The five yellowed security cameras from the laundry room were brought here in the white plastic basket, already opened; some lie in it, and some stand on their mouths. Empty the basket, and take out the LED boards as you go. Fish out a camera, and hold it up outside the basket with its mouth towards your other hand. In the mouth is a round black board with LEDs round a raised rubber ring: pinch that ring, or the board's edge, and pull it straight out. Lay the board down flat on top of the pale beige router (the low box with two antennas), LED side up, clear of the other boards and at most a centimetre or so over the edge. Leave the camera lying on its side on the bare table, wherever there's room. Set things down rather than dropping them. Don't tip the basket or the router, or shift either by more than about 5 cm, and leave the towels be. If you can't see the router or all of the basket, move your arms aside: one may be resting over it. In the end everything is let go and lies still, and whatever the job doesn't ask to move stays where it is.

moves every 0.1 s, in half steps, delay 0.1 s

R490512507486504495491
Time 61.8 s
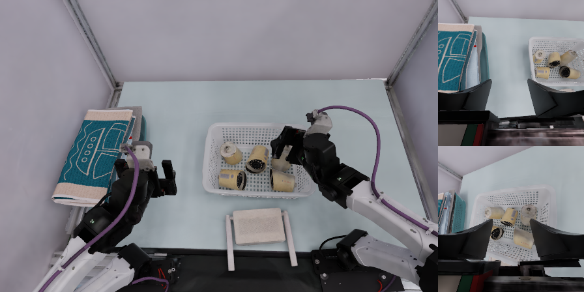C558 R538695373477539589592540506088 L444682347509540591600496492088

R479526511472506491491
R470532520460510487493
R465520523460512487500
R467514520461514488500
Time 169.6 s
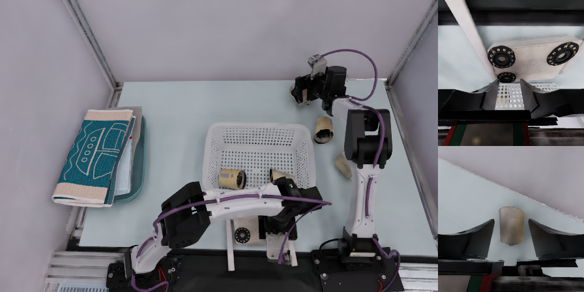C558 R566723455459540582590503544082 L527729326498600500400498505052

R477420409477466485500 L502414481489490469500
R474444389474468485500 L501418483489490469500
R479470409479476489500 L503442490489490474500
R478480407479476489500 L502448491490490477500
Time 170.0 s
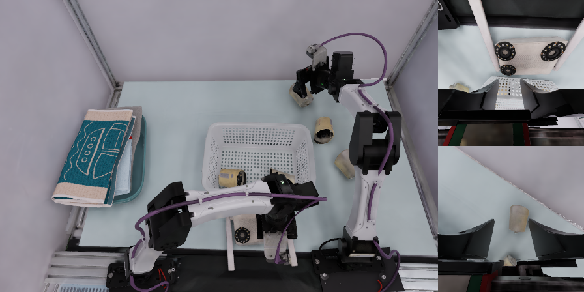C558 R564710447451549572583501555082 L526719323508600498400508503052

R470484404479474489500 L502446494488490476500
R464478392476472489500 L500436493488488473500
R468476407482474491500 L502436494489490474500
R467472402482474491500 L502430494491490473500
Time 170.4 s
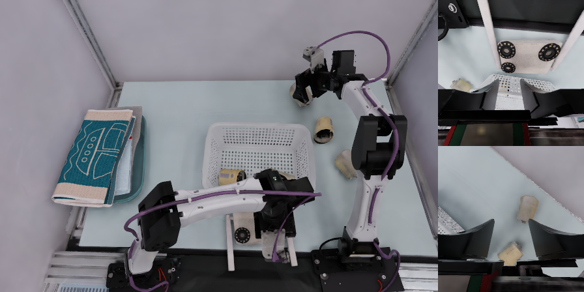C558 R561707436448558563578503562082 L525714322514599494401514500052

R470476398480474490500 L503432492489490471500
R468478387476472489500 L500430490488490470500
R470478404482476491500 L500440493489490474500
R470476401482474491500 L500436493489490474500
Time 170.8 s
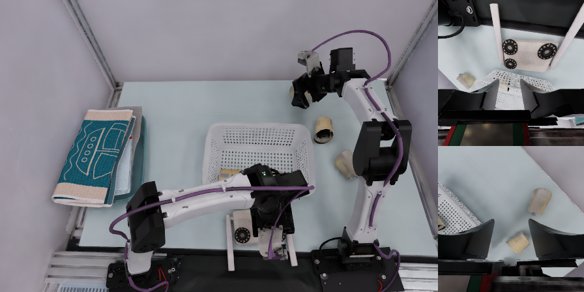C558 R558704427446564554573505568082 L524708321521598492402521498052

R470476398482474491500 L502434491488490473500
R468476387477470490500 L502430491486490472500
R473476406483476492500 L500436493489490474500
R473476404482474491500 L499432492489492474500
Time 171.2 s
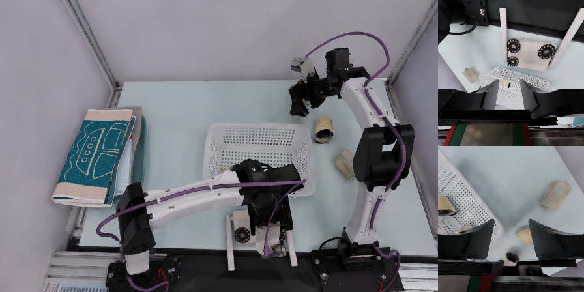C558 R553702413444572541565508575082 L524700320530595490405529494052

R474478399482474491500 L500432490488492473500
R472480388480472490500 L499428489486490472500
R478482405483476492500 L499436492488492476500
R480486401482476491500 L500430490488492473500
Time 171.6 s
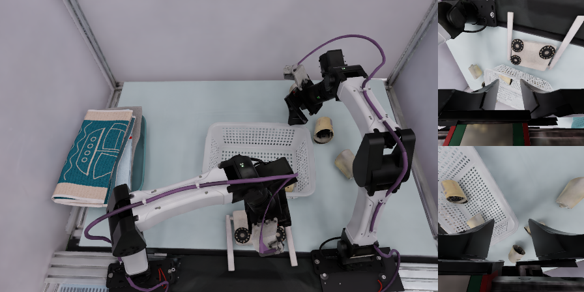C558 R548700402443577529557512581082 L523694320537592488407536490052

R482496395479476489500 L500428490488492473500
R478502385475474486500 L500422490488490470500
R484504399479478489500 L500426490488492473500
R486506393477478487500 L500420490489492471500
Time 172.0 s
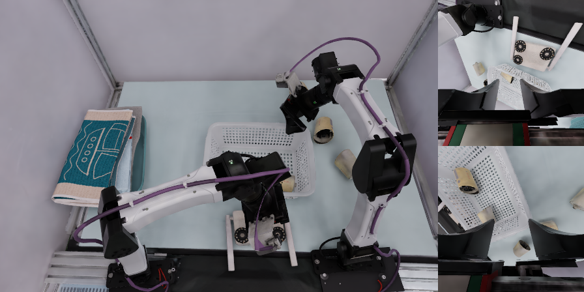C558 R544697392443581518549515586082 L522688319543589486410541487052

R491514390474478485500 L503418490488492470500
R488520377471474482500 L502412491487492467500
R490518391474478485500 L502420491490494470500
R495530395471476485500 L503434492492496474500
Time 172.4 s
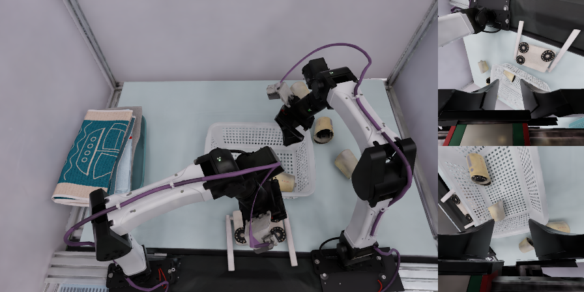C558 R540697380446584506541520589082 L521682318550585484414547482052

R498544400472476484500 L508448493493496480500
R498556398468474483500 L511460496493498482500
R502546416474480485500 L511462499495496484500
R508544440479484489500 L511462499497498485500
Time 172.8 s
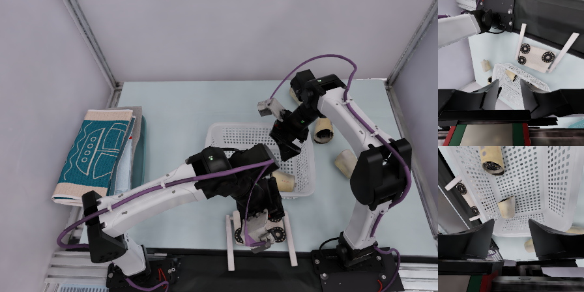C558 R537702370451587492533527591082 L520679317553583483415550481052

R515546461485488491500 L510464500497498485500
R517556465483488489500 L510470500500498487500
R514558468485488491500 L507480500500500490500
R509554475485488491500 L504492501
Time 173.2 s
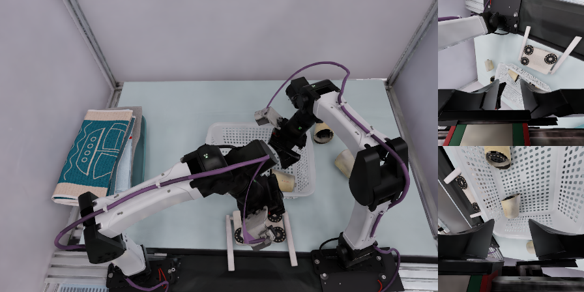C558 R537706366454588487530529591082 L521675317557580483418554479052

R508554476485488493500 L504500501
R508550476485490493500 L502506501
R509548475485490493500 L500506503
R511544473485492493500 L499506502
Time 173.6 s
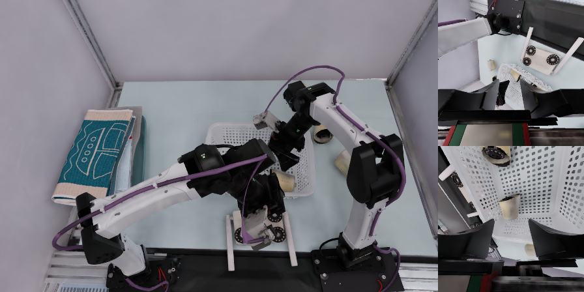C558 R537710366455588484527530591082 L522673317559579482420556479052

R511546473483490492500 L499508502
R512542471485492493500 L499506502
R512536471485492493500 L499508502
R510530470486494495500 L499506502
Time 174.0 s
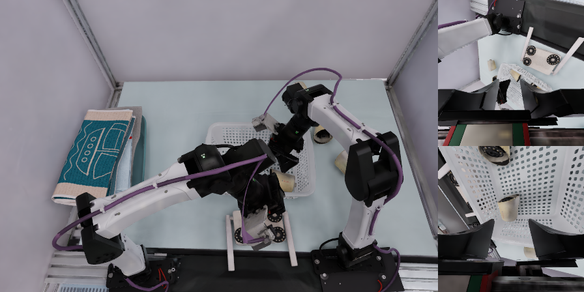C558 R537713366456588482526531591082 L522673317559579482420556479052

R509526472486494495500 L499506502
R509526472486494495500 L499506502
R510524470485494493500 L499506502
R511522473486496495500 L499506502
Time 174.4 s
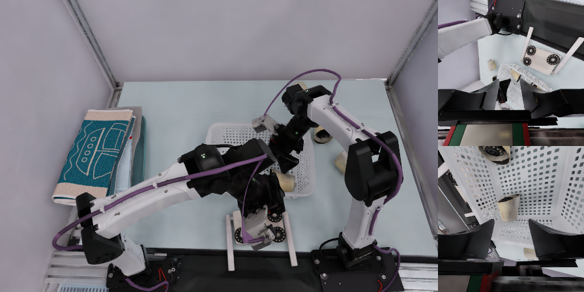C558 R537713366456588482525531592082 L522673317559579483420556479052

R507514480491498495500 L500506500
R505506486495498496500 L500506500
R503498492 L500506500
R501496496 L500506500
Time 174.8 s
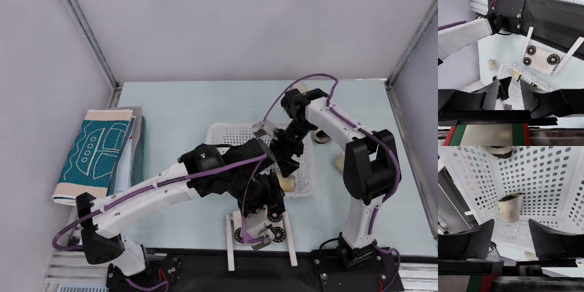C558 R538717364458588477524535591082 L522673317559579483420556479052

R502496497 L500506500
L500506500
L500506500
L498504499
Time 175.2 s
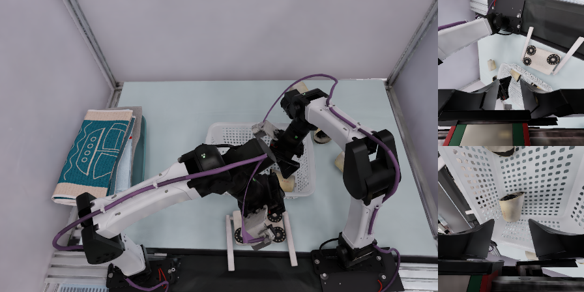C558 R538717363459588476524535590082 L522673317559579483420556479052

R500496503 L498504499
R500496503
R499496502
R500498503
R500498503
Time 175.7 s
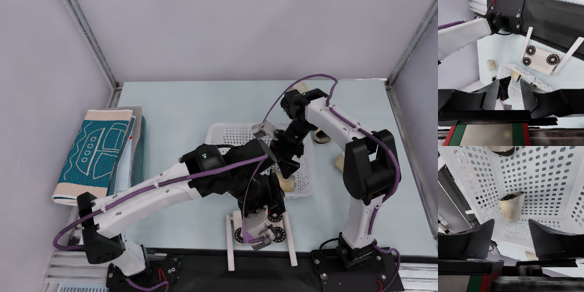C558 R538717363459588476524535590082 L522674317559579482419555479052

R500498503
R500498503
R500498503
R498498503
R499498502
hold
R497520498502498501500
R494542495503496502500
R493560487503496502500
R491568483503496502500
R488564486506496502500
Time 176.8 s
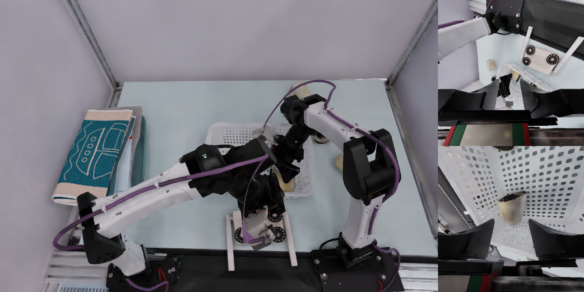C558 R539722360460588474524537590082 L521674317558579483419555479052

R486560489508496503500
R489552489506498502494
R491546485503500502494
R492528491503502502495
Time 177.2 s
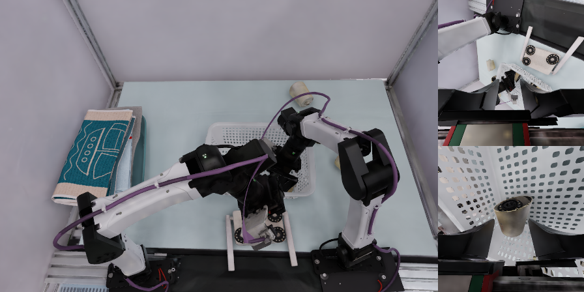C558 R538731357461588473521537590079 L521674317558579483419555479052

R492516497
R492506501
R492502501
R494502498
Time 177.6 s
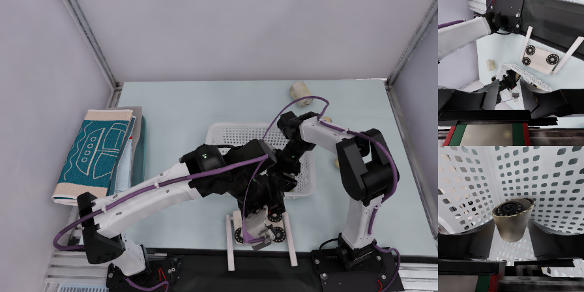C558 R538734356460588474521537591076 L521674317558579483419555479052

R494500495
R496500495500502500460
R495498496500500500460
R498498499502500501460
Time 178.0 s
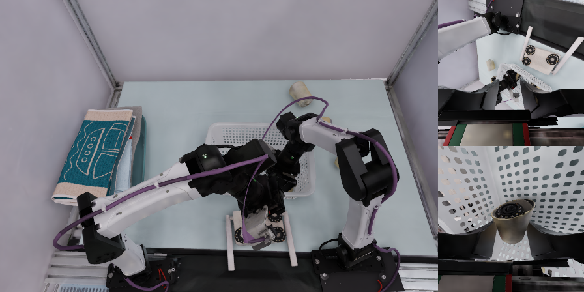C558 R537735356460588474522537590064 L521674317558579483419555479052

R498498499502500501460
R500498500502500501460
R500498500499500502460
R501468506
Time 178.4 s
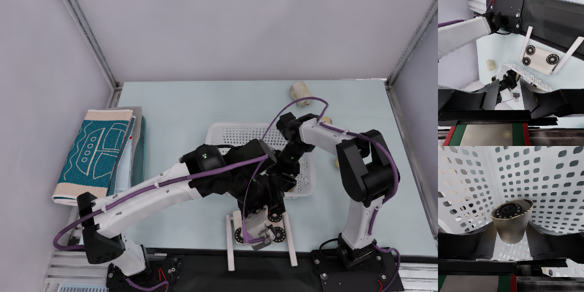C558 R537734356460588475522536591062 L521674317558579483419555479052

R501438511
R501410518
R500418520
R505412514
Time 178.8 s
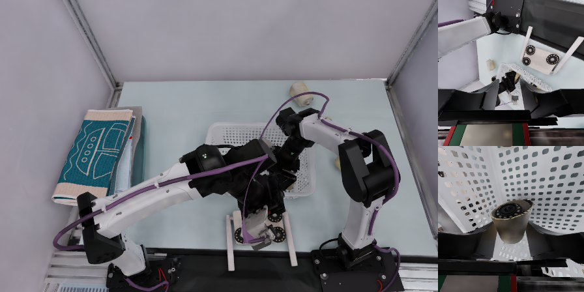C558 R536728358460588475522535591062 L521674317558579483419555479052

R511414506
R513402510
R513420510
R516422495496502502490
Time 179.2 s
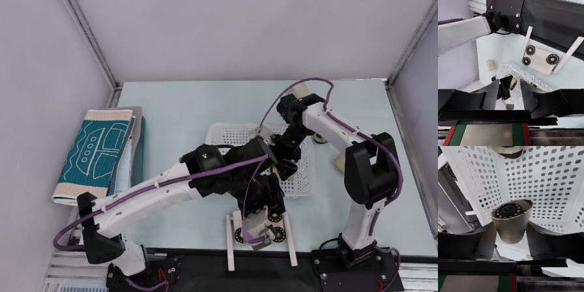C558 R536718360459588476521534592062 L521674317558579483419555479052

R520422477496504502490
R521406473498504506490
R520408457507510513490 L507502500498498496493
R522424436510514520490 L516504499495498491493
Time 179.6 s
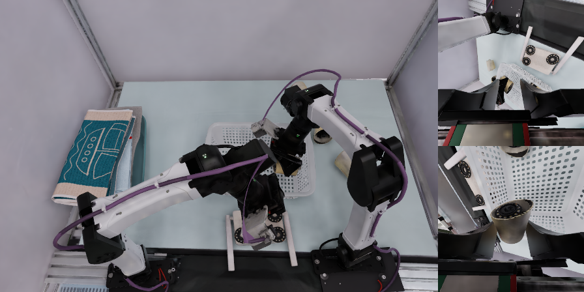C558 R537706359459588477522534591062 L521674317558579483419555479052

R521446413507516523490 L524506498491498485494
R514470433501514518490 L524500498491498485500
R507482442501514518490 L530494498489498481500
R504492442501516521490 L532492497487498480500
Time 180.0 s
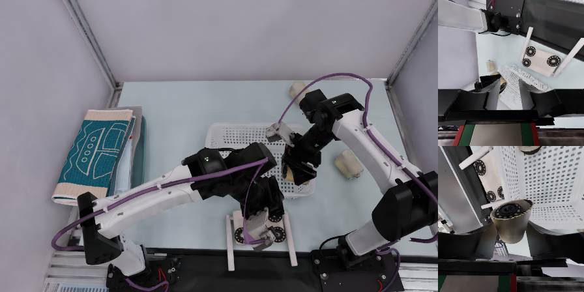C558 R542696346451586486524529593062 L523677317560578482420556479045

R510496425503518522490 L535494497484498478500
R504488445504516521490 L530492498486496482500
R501480450507516523490 L531490499486496479500
R499484449506516525490 L533490500486496479500
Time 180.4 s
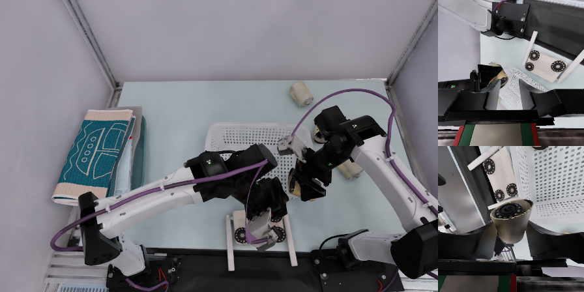C558 R544695334444583493528527592062 L526679317564574480424560476045

R504492432503518525490 L534492498485496476500
R502488448504514521490 L530490500486498479500
R498482453504512521490 L530488500487498480500
R499488459498512519490 L529484502487498480500
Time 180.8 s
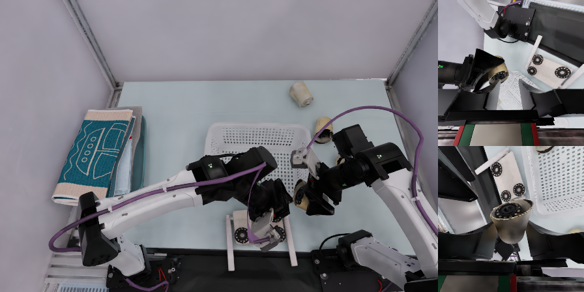C558 R546693324436577504532522592062 L529680316569569478428564473045

R501496456494512518490 L527486501487498480500
R502496458495510516490 L524488501488498483500
R498490463496508515490 L522486501489498484500
R495492471493506512490 L520482500489498484500
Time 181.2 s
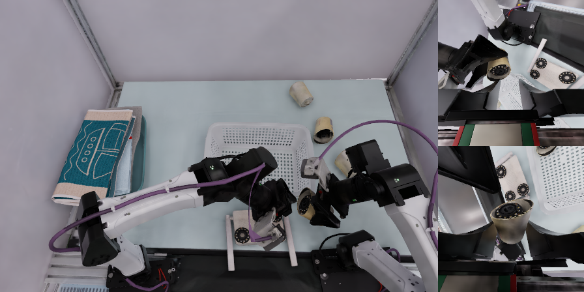C558 R548692317432572510535521591062 L531681316572565476431566471045

R494496478491506511490 L517484501490498487500
R495498491491504508490 L518488499488498486500
R494498498491502508490 L522488501488498483500
R492498504491502505490 L523492500488498483500
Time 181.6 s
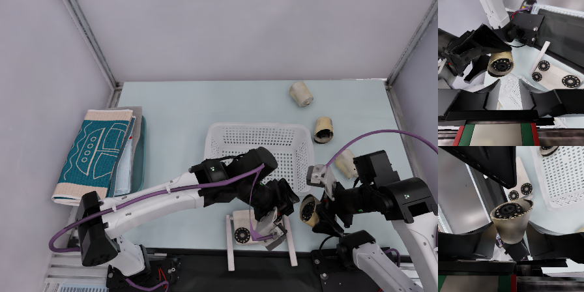C558 R548691313430570512537521590062 L533681316575562475434568469045

R491498505492500507490 L527490501486498482500
R491498505494498505490 L524484501489498481500
R492498507494500505490 L520482500491500485500
R492498507495500504490 L514482501491500488500
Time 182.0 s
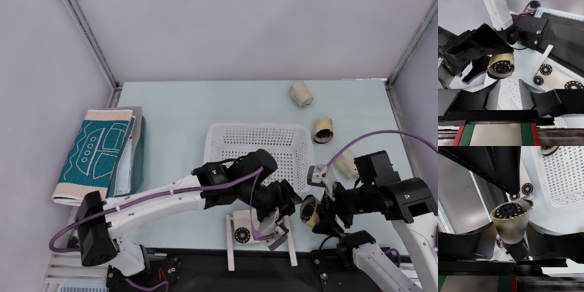C558 R548691313429569512537523590062 L535683316578557474437570466045

R495498506 L512480501493500490500
R496498505 L509482502493500492500
R498498503 L506486502493500492500
R499498504 L504488501495500494500
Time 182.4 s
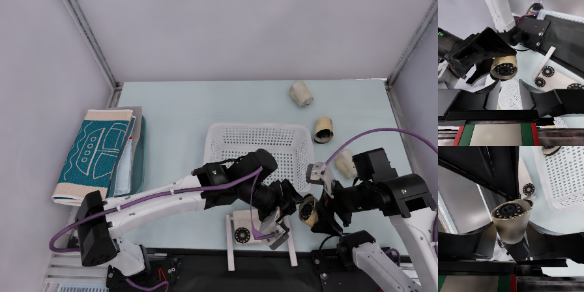C558 R547691313428569509537526589062 L536682316579555474439571465045

R499498504 L504492501
R499498504 L501496498
hold
hold
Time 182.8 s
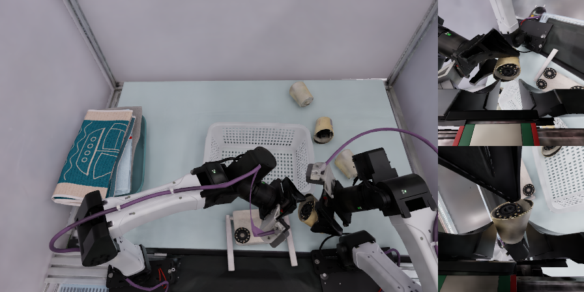C558 R547691313428569510537526589062 L537680316581552472441572464045

hold
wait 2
L506498499500500503500
L511496496501500506500
L516494492501502506500
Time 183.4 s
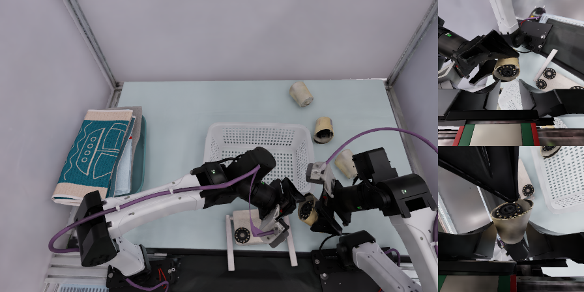C558 R547691314428569510537525589062 L537680316581552472441572464045

L517492491501502506500
L522506491501500506500
L520520493501500508500
L523524493501500508500
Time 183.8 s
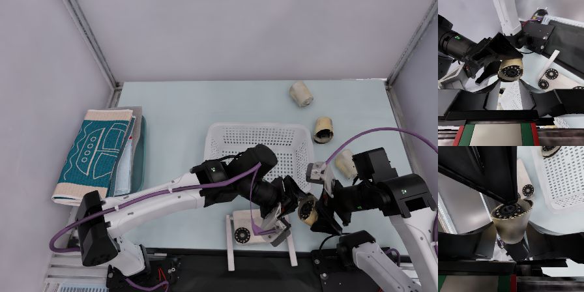C558 R547691314428569510537526589062 L537677316581551472442573464045

L520520497501498508500
L516514502502496507500
L515506504502496504500
L514504505
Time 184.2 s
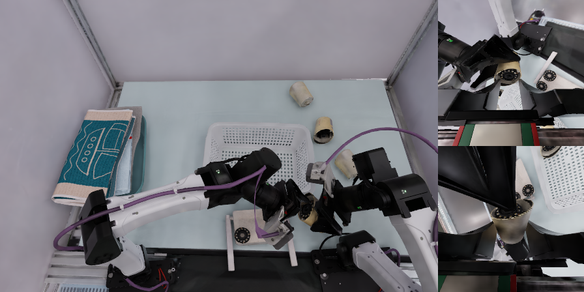C558 R547691314428569510537526589062 L539680314580553471440571464045

L514504505
L512504504
L510506503
L506508502
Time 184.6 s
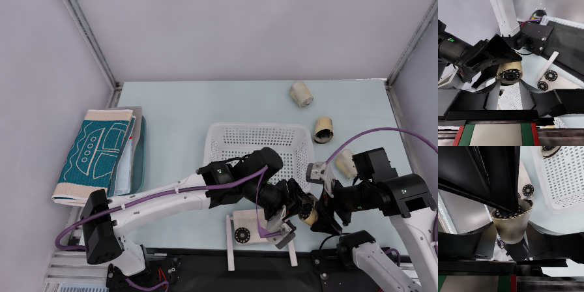C558 R547691314428569510537526589062 L540679315580553472440571464045

L502506501
hold
hold
hold
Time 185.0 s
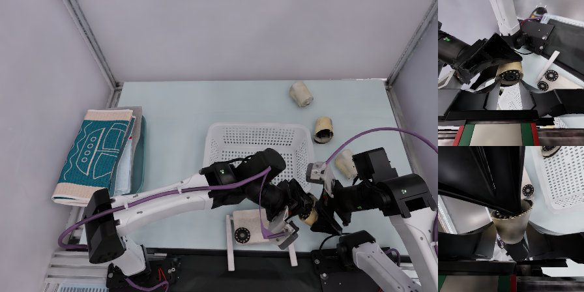C558 R547691314428569510537526589062 L540680315579554473439571464045

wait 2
L506502495
L510506490
L516510489
L522514491
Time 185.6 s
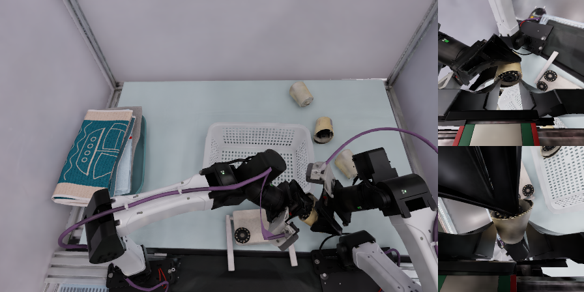C558 R547691314428569510537526589062 L541681314579555472439570464045

L520512500
L515506504
L512502504
R497498498 L512502501
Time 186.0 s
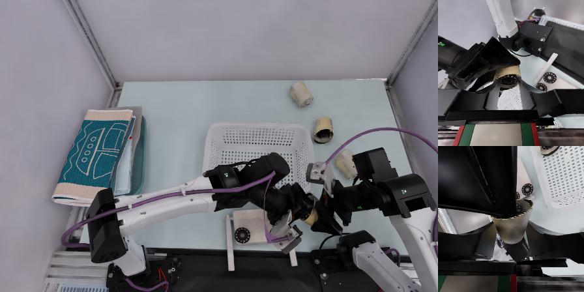C558 R547691314429570511538525589062 L542682313579555472438570464045

L512502501502500497460
L512502501502500497460
R497496500 L510502500502502497466
R497496500 L507504500501502498468
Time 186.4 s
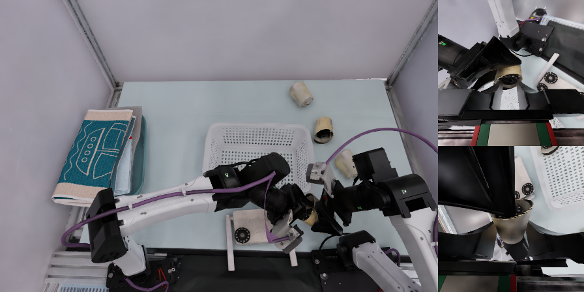C558 R548692314429570511538525589062 L542682313579555473439570464033

R496496502 L507504500501502498468
R494496501 L506502499501502498468
R494496501 L495496504
R494496501 L484488508
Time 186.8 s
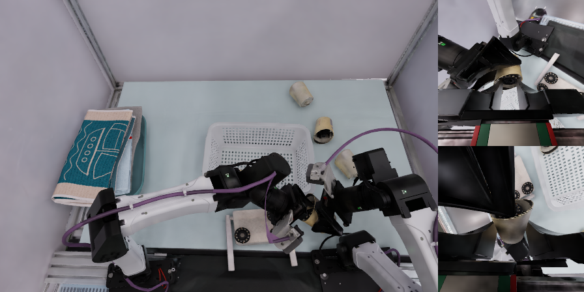C558 R548692314430570511538525589062 L542682313579555473439570464033

R493494502 L473480512
R494496501 L460472512
R494496501 L438456518
R496496499 L415442523
R499500494 L420448519
R508508486492500494490 L430458512
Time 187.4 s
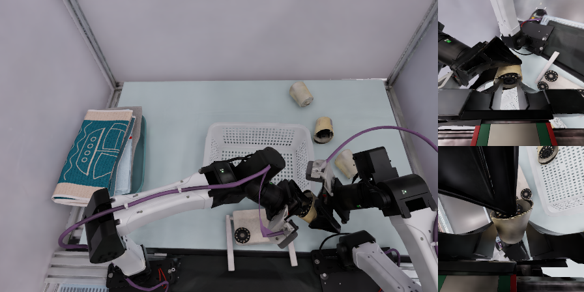C558 R546690316426566512536523590062 L540680315580554472439571464033

R515514484490502490490 L449472504
R513512490492502491490 L468482493
R512510497496502492490 L475486491
R510508503500502493490 L476482492
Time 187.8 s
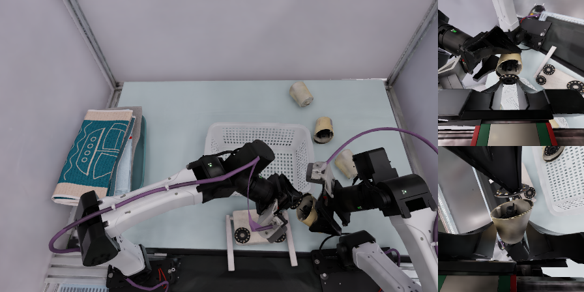C558 R546690313426567509535527590062 L534677318579555473439571464033

R507506508502502494490 L480480493
R504504508 L484478495
R502502507 L491484495
R501500506 L497494498
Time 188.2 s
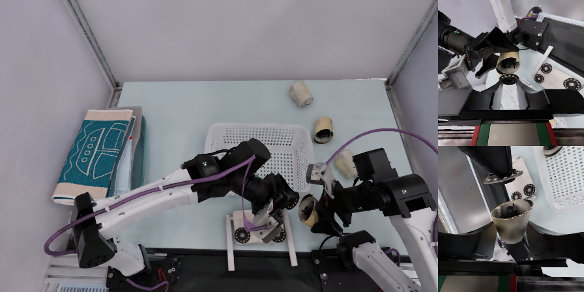C558 R547691313428569509537527589062 L532675317579555472438570465033

R499498504 L503504500
R498498503 L504508501
R498498503 L503506502
R498498503 L505506504
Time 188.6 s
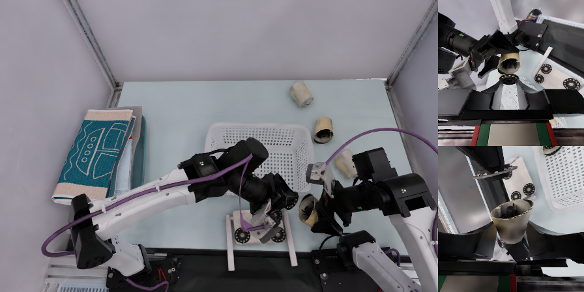C558 R547691313428569509537526589062 L531674316579554472439571465033

R498498503 L503506502
R498498503 L503508502
L503506502
L503506502
L503506502
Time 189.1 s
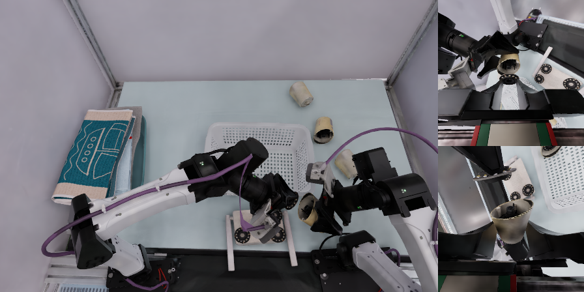C558 R547691314428569510537525589062 L531674316579554472439571465033

L503504502
hold
hold
hold
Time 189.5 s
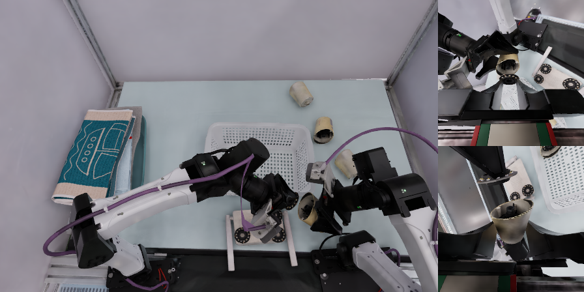C558 R547691314428569510537525589062 L532675317579555471438570465033

hold
R513526503500502497490 L496520502504498511490
R527552508499504494490 L488540503507498520490
R533570510498504493490 L485552503509498527490
R551574509494504488490 L476564502513500533490
R563562510495502486490 L472566501515500537490
R573554513494504485490 L470566500516500538490
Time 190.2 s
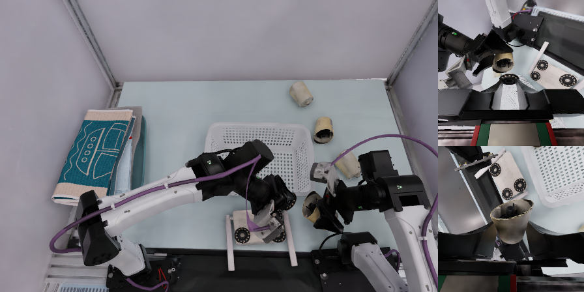C558 R553698318432571517546522586062 L531681318574562474432565466033

R578556507491500483490 L470566500518500539490
R578556500489496481490 L467570500517500541490
R575552497489496481490 L466568502517500541490
R575552497489498481490 L465568503517500541490
